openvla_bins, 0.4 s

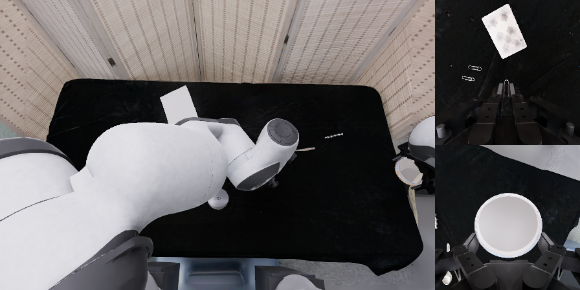R 547 80 677, 1 41 91, 28 87 -40, 81. L 135 112 787, -1 43 90, 67 67 -31, 7. Camera 861, -1 -41 -91

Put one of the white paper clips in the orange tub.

128 128 128 128 128 128 126 128 128 128 128 128 128 0
